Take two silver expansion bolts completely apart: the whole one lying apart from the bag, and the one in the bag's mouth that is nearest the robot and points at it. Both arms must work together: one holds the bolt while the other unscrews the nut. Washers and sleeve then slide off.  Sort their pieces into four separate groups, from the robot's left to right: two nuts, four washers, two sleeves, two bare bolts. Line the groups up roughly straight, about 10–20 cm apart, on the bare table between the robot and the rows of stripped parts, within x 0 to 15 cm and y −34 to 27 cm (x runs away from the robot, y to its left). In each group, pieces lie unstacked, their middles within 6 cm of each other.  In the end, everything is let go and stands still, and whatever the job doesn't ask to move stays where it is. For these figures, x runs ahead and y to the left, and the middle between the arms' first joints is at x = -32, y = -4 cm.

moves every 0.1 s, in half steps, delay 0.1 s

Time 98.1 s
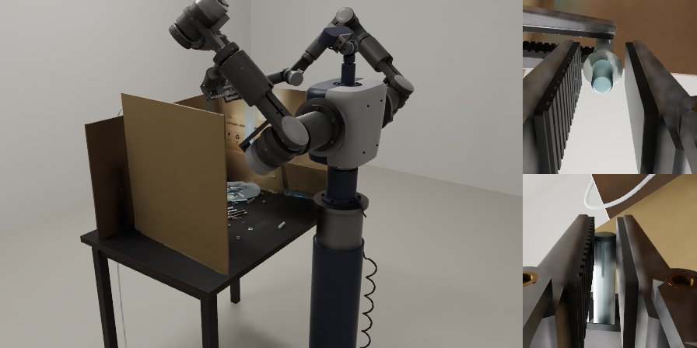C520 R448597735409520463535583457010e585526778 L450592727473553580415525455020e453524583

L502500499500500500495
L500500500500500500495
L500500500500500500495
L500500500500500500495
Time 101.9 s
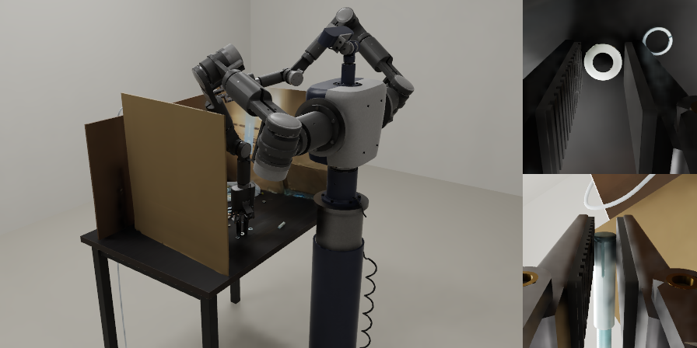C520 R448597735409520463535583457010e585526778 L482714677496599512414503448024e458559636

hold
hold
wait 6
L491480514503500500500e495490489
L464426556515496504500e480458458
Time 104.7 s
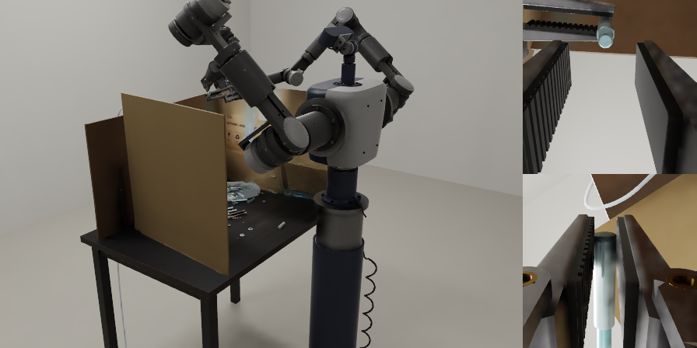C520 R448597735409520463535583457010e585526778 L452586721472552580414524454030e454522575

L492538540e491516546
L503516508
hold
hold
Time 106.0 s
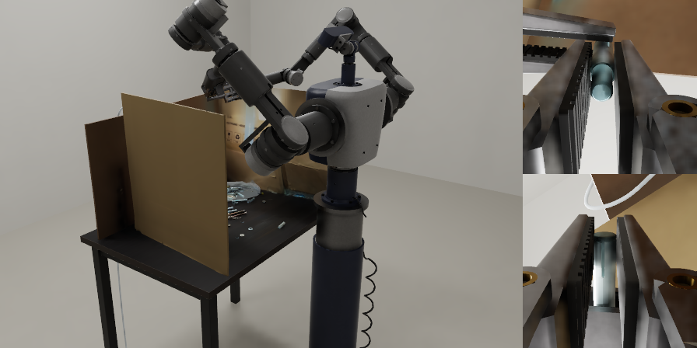C520 R448597735409520463535583457010e585526778 L450593728472553580415524454010e452525584

L503492490500500500495
L506486481
L506484478
L508484477
R499504506 L508484477
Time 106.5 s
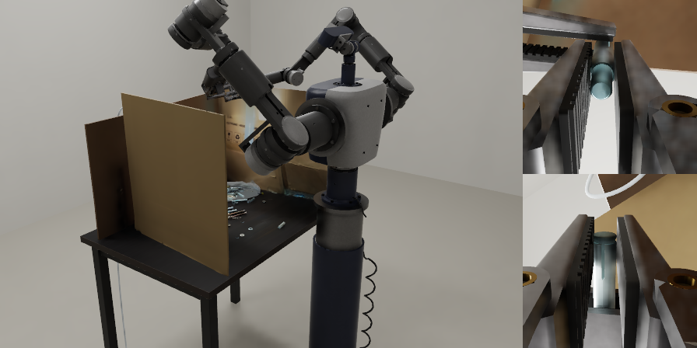C520 R448595732409518462535584458010e585526778 L450590725472553580415525454010e453524581

R499504508 L509482474
R499506508 L509484471
R498508514 L510482473
L508482477
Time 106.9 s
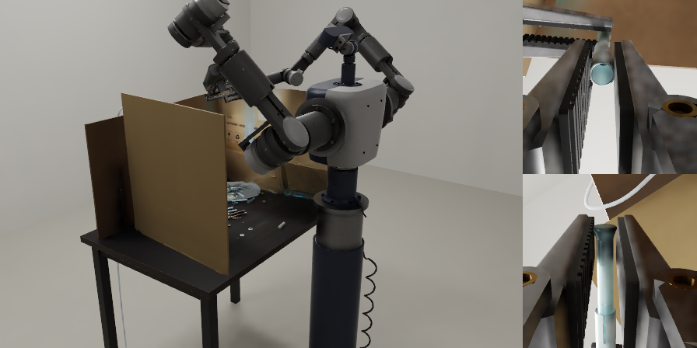C520 R448597735409520464535583457010e585526778 L453587720473554580415525454010e454522576

L508482477
L506482478
L506482478
L506482478e516488471
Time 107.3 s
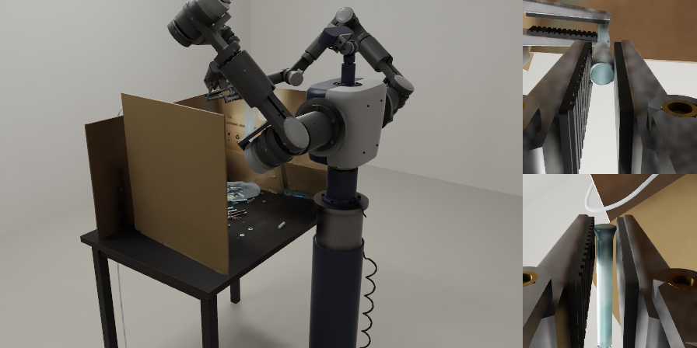C520 R447597735409520464535583457010e585526778 L454584715472554580415525454010e455521571

L506484478e517488473
L501490487
L500496497
hold
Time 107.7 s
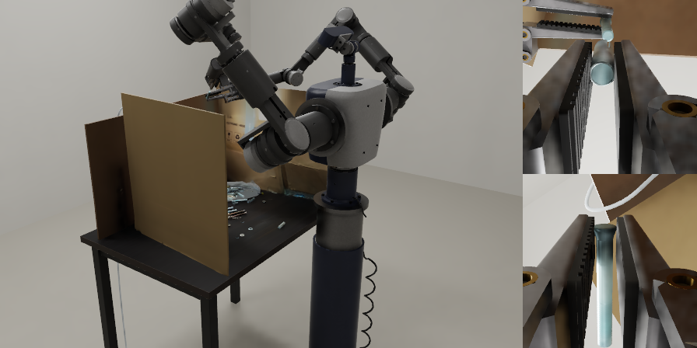C520 R447597735409520464535583457010e584526778 L455581712473553580415525454010e457520567

hold
R500512500498500497500e497502500
R502550499493504483500e484504492
R504600499488510469500e467506482
R514640495482514458500e450512472
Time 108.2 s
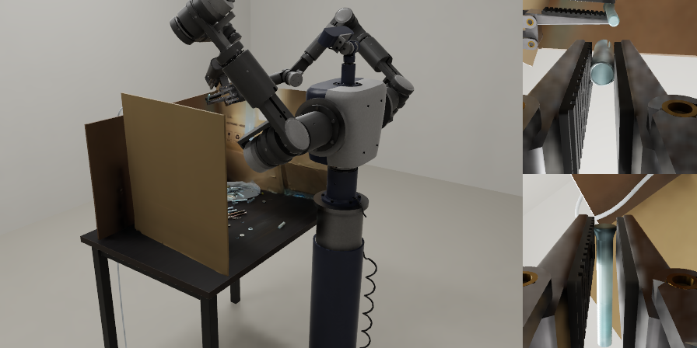C520 R448604736410525465540578452010e582527777 L455581712472553580415525454010e457520567

R527676493477518448500e439516463
R547700493476524439500e429520453
R573714495477532433500e426526445
R595716496477538430500e424530439
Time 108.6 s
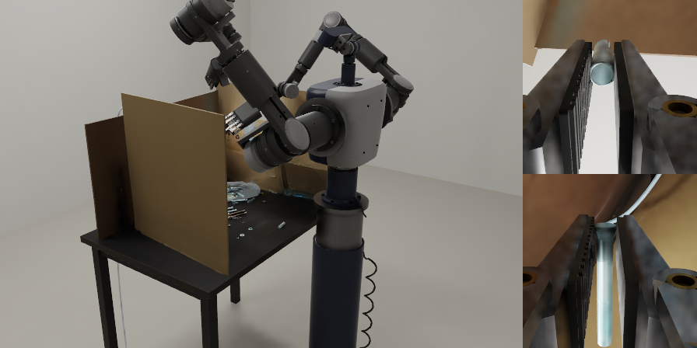C520 R455642736421556473556546431010e570530769 L455581712472553580415525454010e457520567

R617708495479542429500e424536432
R635692499484546430500e428540426
R646668501492548434500e434542425
R650640500496548439500e442542426
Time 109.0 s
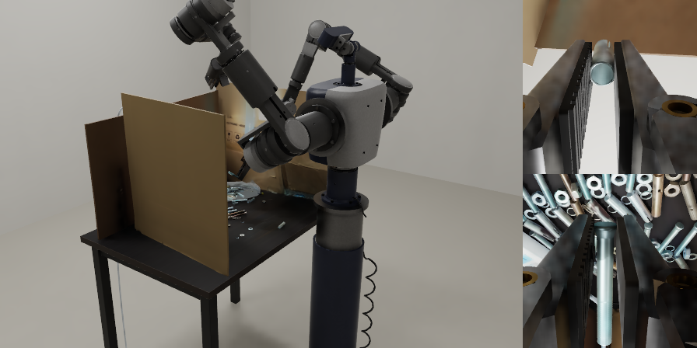C520 R481685737452587484540505408010e555537755 L455581712472553580415525454010e457520567

R646614498498548445500e450542430
R636590501503544453500e458540432
R618568499506540461500e466536436
R595548498505532469500e475530449
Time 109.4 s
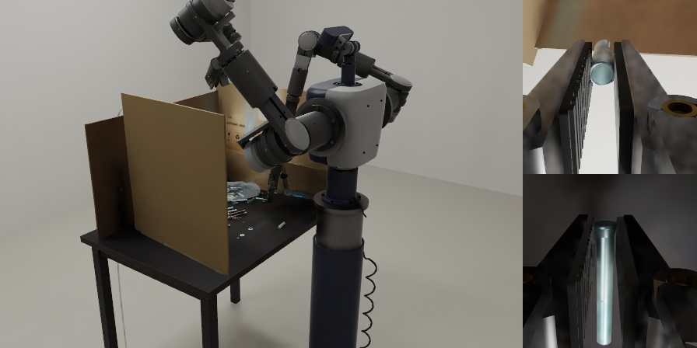C520 R511708737485599495502495400010e545545741 L456581712472553580415525454010e457520567

R570530499505522479500e484522464
R540516501503512488500e492512479
R514506500e496504491
hold
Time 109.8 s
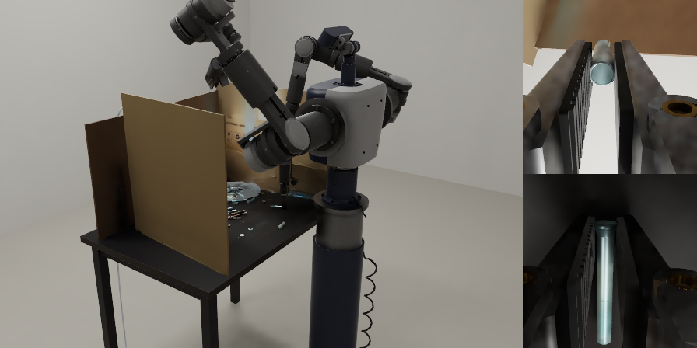C520 R524714737499600498487498401010e541549734 L456581712472553580415525454010e457520567

hold
hold
hold
R500500500500500500518
R500500500500500500518
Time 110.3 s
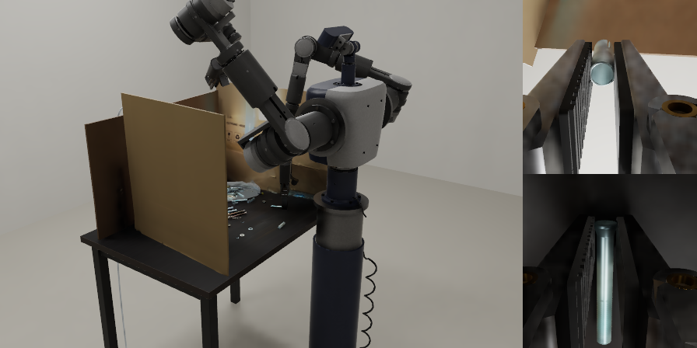C520 R525714737500600498487498401012e541550734 L455581712472553580415525454010e457520567

R500500500500500500514
hold
hold
hold
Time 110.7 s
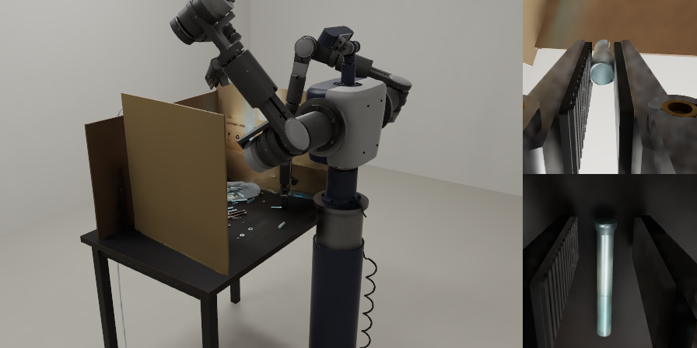C520 R525714737500600498487498401026e542549734 L455581712472553580415525454010e457520567

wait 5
R488494504501496504500e502496499
R453480509500486514500e510484507
R410456518501472529500e519470523
R370426522503460542500e533454535
R340392521506450553500e543444543
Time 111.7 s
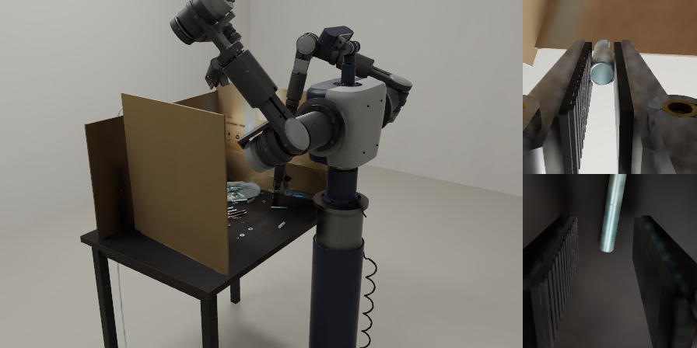C520 R510708740484599498504499400026e544545737 L456581712472553580415525454010e457520567

R323354514510442562500e555436549
R320316506516442570500e566432551
R329280492520442576500e577430548
R353250480523442577500e583432547
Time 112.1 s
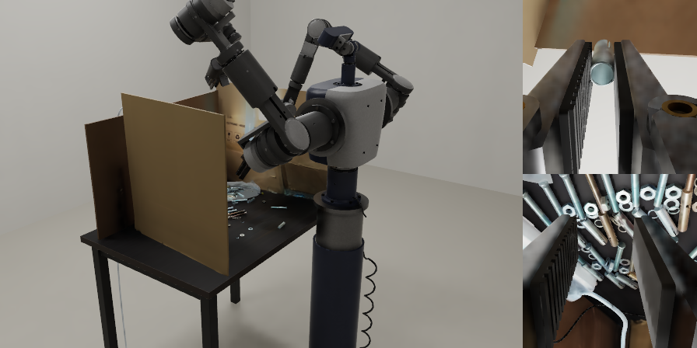C520 R473675740442581490544521413026e556532747 L456581712472553580415525454010e457520567

R386236468526446577500e588436543
R422236463528454576500e586446537
R456254460526462570500e581454531
R482290461522470558500e569464524
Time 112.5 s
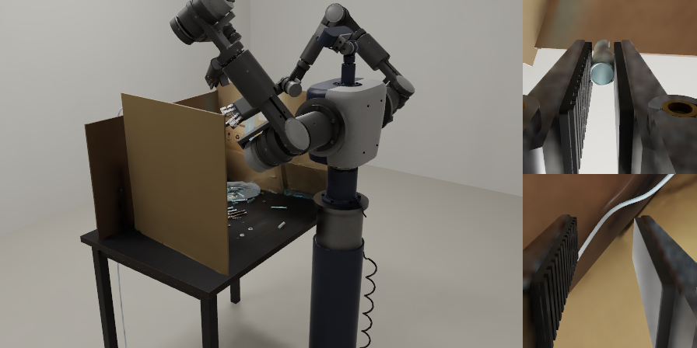C520 R451620732413541473549565442026e573520755 L456581712472553580415525454010e457520567

R499344471518480542500e554474518
R504406482510488527500e533486511
R504464495503496510500e512496503
R501494502
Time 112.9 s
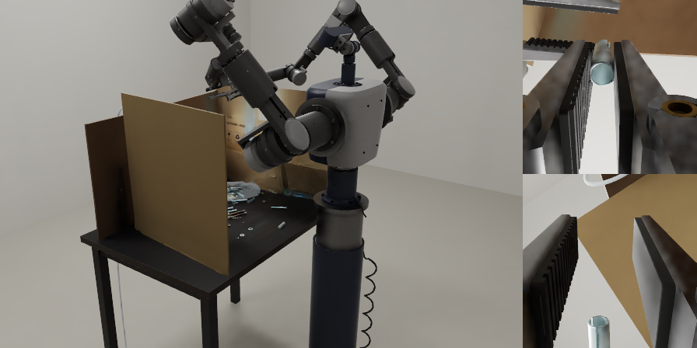C520 R450591726409519464535583457026e583515758 L456581712472553580415525454010e457520567

hold
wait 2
R503494490500500500510
R506486481500500500510
R509484474500500500508
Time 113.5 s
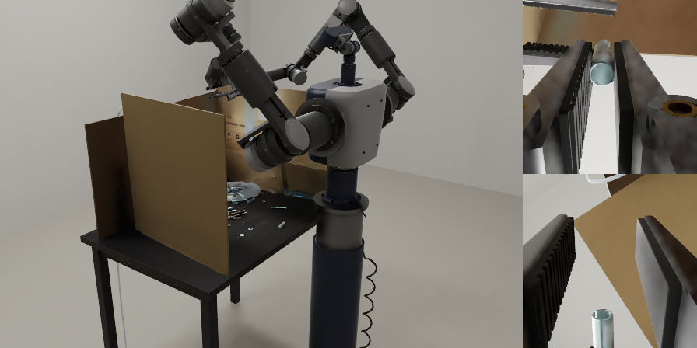C520 R450591726409519464535583457031e584515757 L456581712472553580415525454010e457520567

R508486477
R506486478
R507484475
R509484474
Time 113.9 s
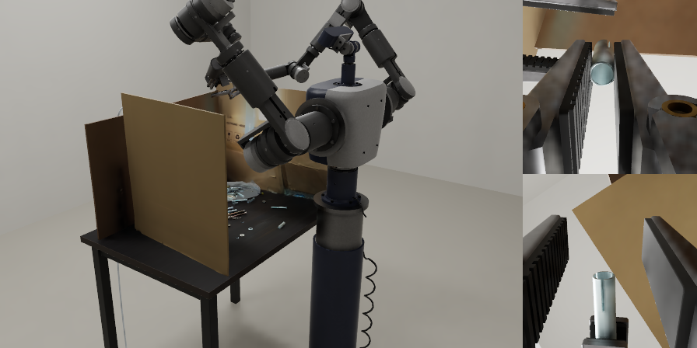C520 R452588721409519464535583456035e586512753 L456581712472553580415525454010e457520567

R506486478
R503492488
R502498496
hold
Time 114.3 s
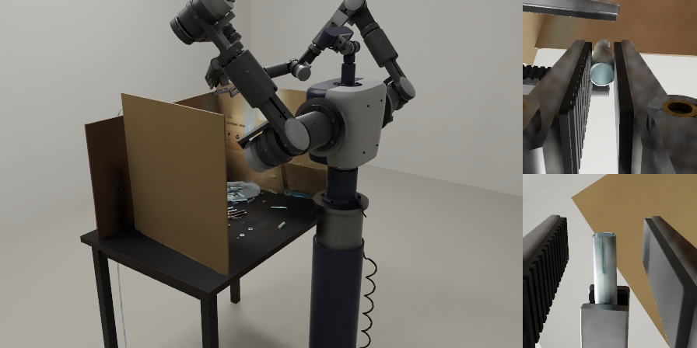C520 R453585718409519464535583456035e587511750 L456581712472553580415525454010e457520567

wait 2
R500498500500500500492
R500500500500500500492
R500500500500500500483
R500500500500500500484
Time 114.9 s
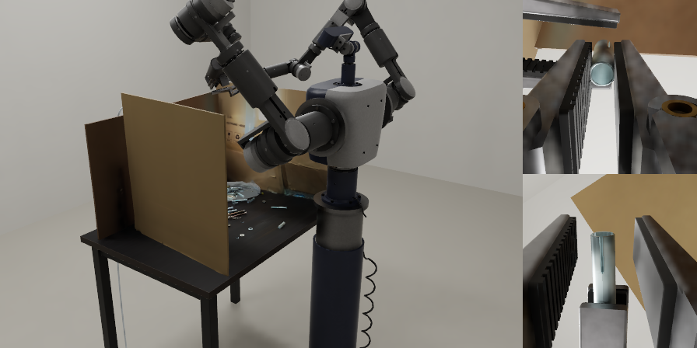C520 R453585718409519464535583456024e587510750 L456581712472553580415525454010e457520567

R500500500500500500486
R500500500500500500491
R500500500500500500492
R500500500500500500492
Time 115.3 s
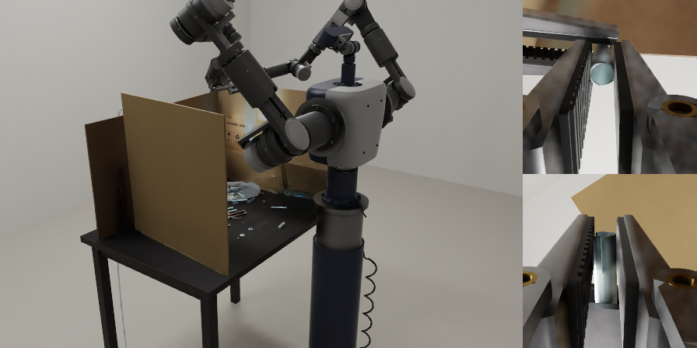C520 R453585718409519464535583456010e587510750 L456581712473553580415525454010e457520567

R500500500500500500495
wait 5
L500500500500500500525
L500500500500500500525
L500500500500500500520
L500500500500500500505
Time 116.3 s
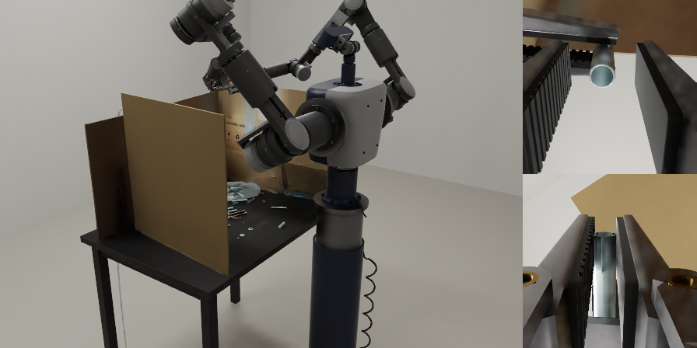C520 R453585718409519464535583456010e587510750 L456581712473553580415525454031e457520567

hold
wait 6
R497506500499500498491e498502501
R496526501497500492491e490506503
R494552499493502483491e481510501
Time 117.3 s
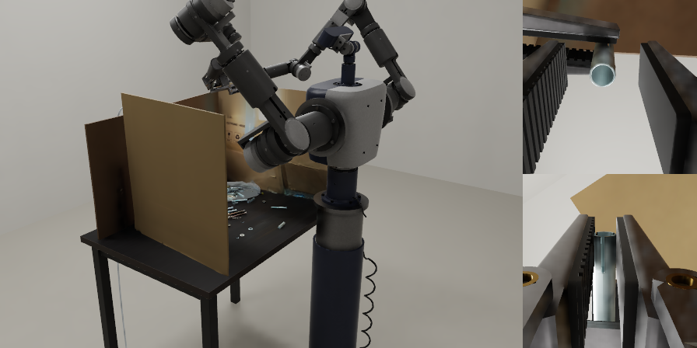C520 R453586717409520464536582456010e587511750 L456581712473553580415525454033e457520567

R492578499487506475491e470514499
R493600497484508467491e460520499
R497620495482510461491e453526499
R502636496481514457491e446532497
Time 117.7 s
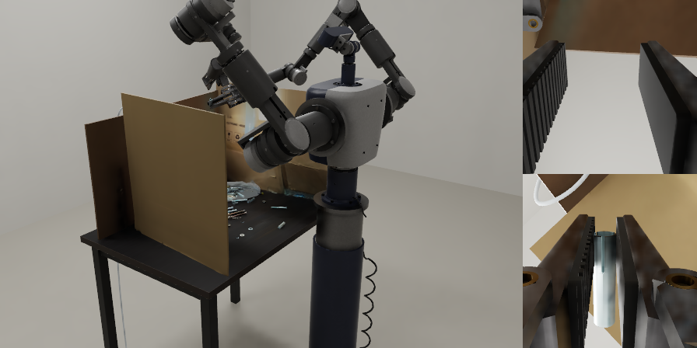C520 R452604718413536466549568445010e580514750 L456581712473553580415525454033e457520567

R511650495479516454491e440536496
R520658493479520451491e438542495
R529662492482524447491e437546494
R541664488482526447491e435552492
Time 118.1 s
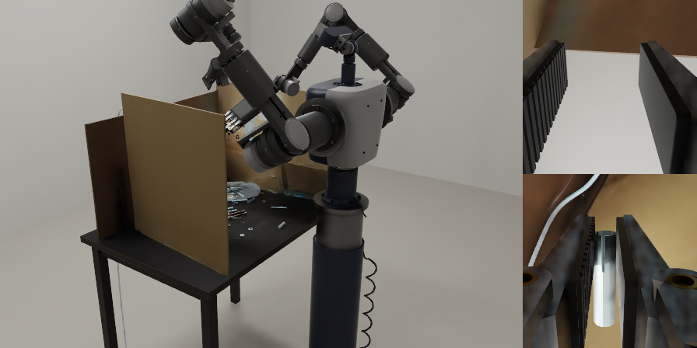C520 R454636718426560470559537428010e568522749 L456581712473553580415525454033e457520567

R548660488483530448491e437556491
R561658488487532448491e437558488
R568648485490534448491e441560486
R573638485492536451491e445562485
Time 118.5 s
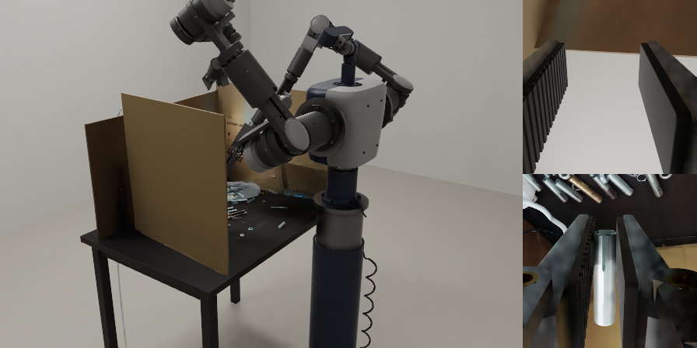C520 R466670717448582477547505412010e555533747 L456581712473553580415525454033e457520567

R574624484495534455491e448562483
R581612486500532458491e455560485
R578598486502534462492e460558482
R576586485504528465491e464556481
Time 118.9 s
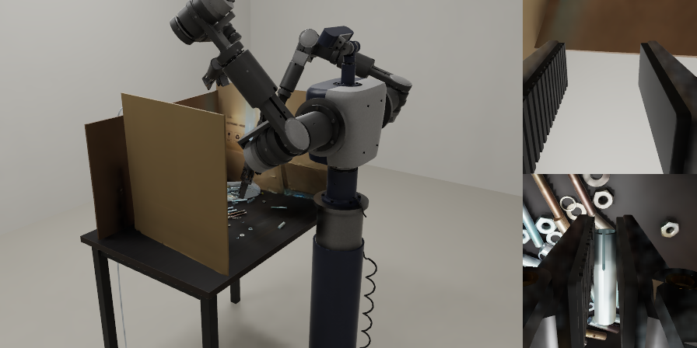C520 R482695715473595486519491402010e545545744 L456581712473553580415525454033e457520567

R567570484505528469491e470550482
R560558484507526475491e476544483
R551546485506522481491e480538485
R543536489504516485491e485530486
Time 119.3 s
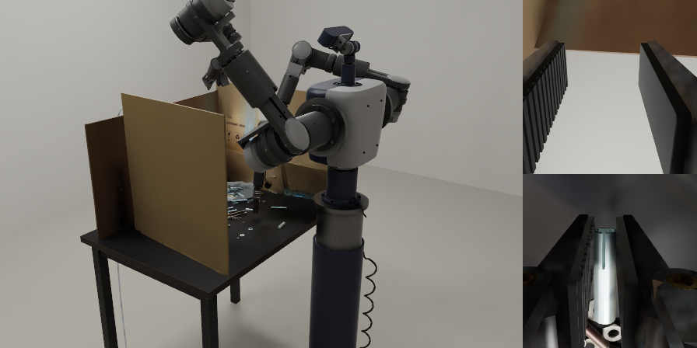C520 R496710713492600494495494400010e539555740 L456581712473553580415525454033e457520567

R530524493503512488491e490522490
R516514496503506493491e494514495
R505506497e499504498
R503500498
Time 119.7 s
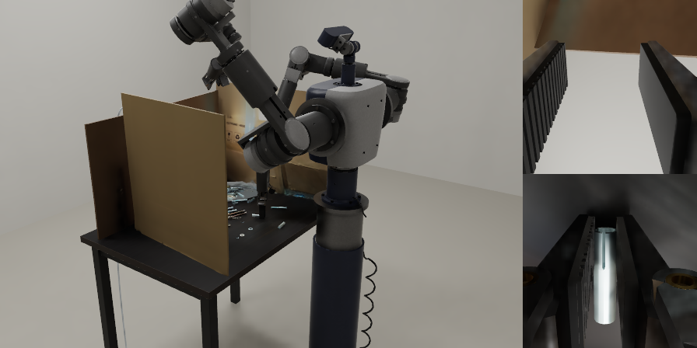C520 R501714712499600497487497401010e537559739 L456581712473553580415525454033e457520567

hold
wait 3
R500500500500500500518
R500500500500500500518
R500502500500500500516
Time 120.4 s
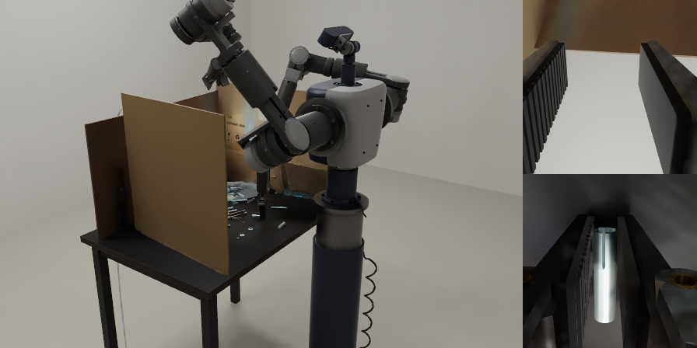C520 R501714712499600497487497401016e537559739 L456581712473553580415525454033e457520567

R500500500500500500505
hold
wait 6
R500478500e507484507
R499434498e522452514
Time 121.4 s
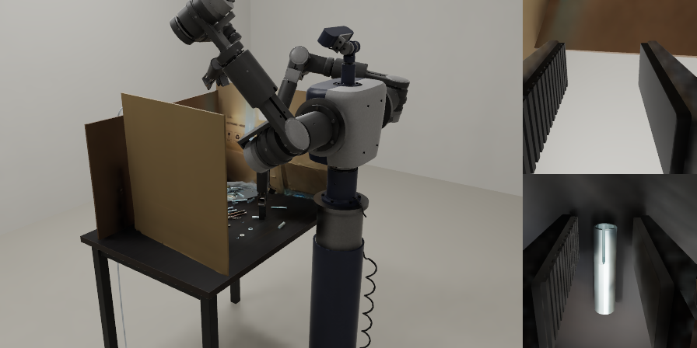C520 R502714711499600497487497401025e537558739 L456581712473553580415525454033e457520567

R496422498e528442515
R493456500e516468506
R496488501
hold
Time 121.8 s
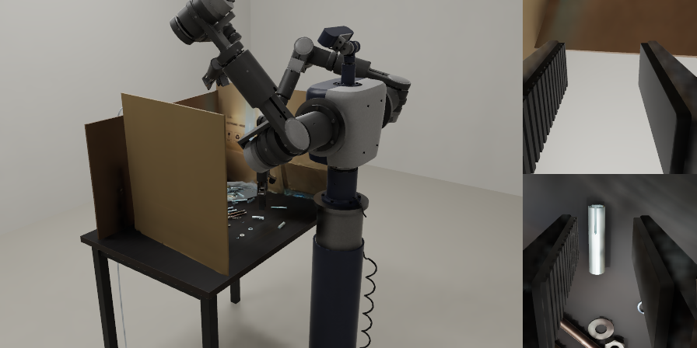C520 R501703711499600497487497401025e541551740 L456581712473553580415525454033e457520567

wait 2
R494502516502506499500e498502501
R477508561506520498500e497510507
R457514612510536497500e495520513
R450516647510550497500e491528519
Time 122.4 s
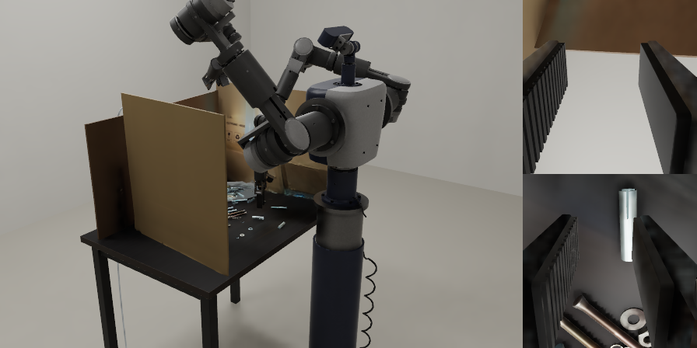C520 R498704719500600500477500403025e540552741 L456581712473553580415525454033e457520567

R442512662509558499500e491534521
R446506662507560500500e490538524
R442498645503554505500e492536523
R451494621502544506500e492532520
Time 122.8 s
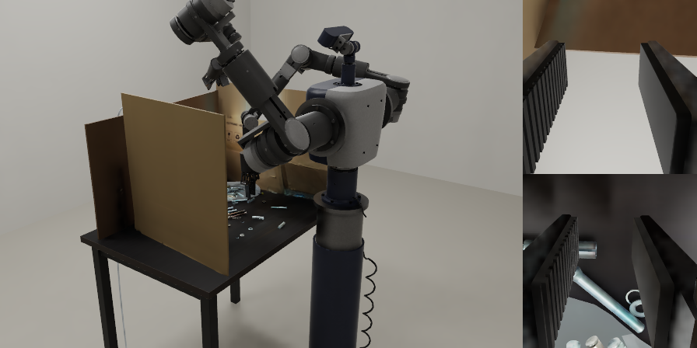C520 R487705751502600504439504421025e539559745 L456581712473553580415525454033e457520567

R456492590500532507500e494526516
R471494553499518506500e497518510
R490498520500508503500e498508504
R497500507
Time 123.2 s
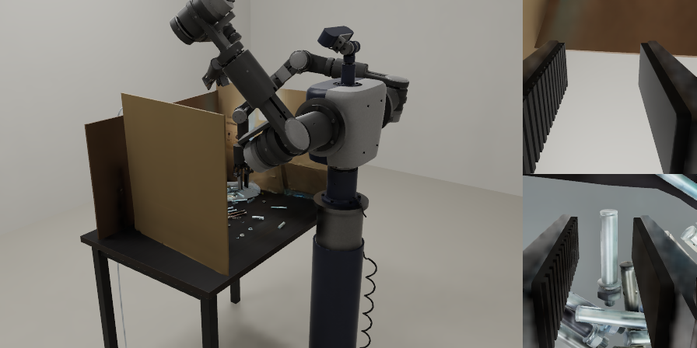C520 R480704767499600503424501435025e538563748 L456581712473553580415525454033e457520567

hold
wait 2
R498524501497498500500e495522506
R496566501494494499500e486558515
R500576500494494499500e486566515
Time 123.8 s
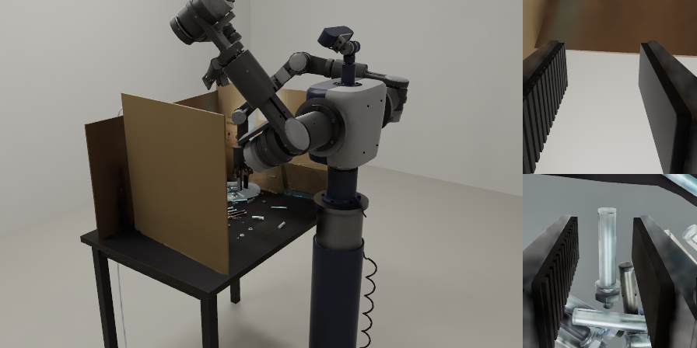C520 R479707768499600502425500434025e537566749 L456581712473553580415525454033e457520567

R505544497e493536507
R504512499
hold
hold
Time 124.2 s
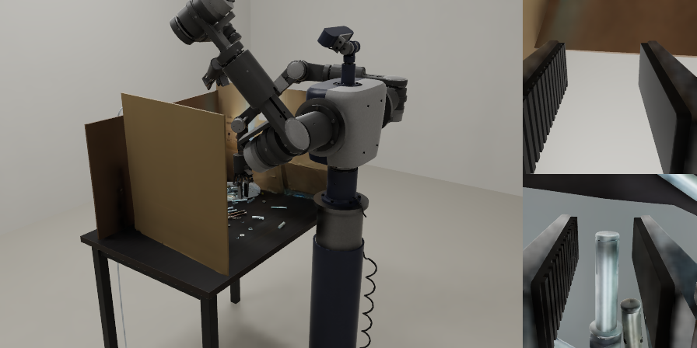C520 R480715767500600500426499433025e536573751 L456581712473553580415525454033e457520567

hold
R500500500500500500475
R500500500500500500475
R500500500500500500485
R500500500500500500491
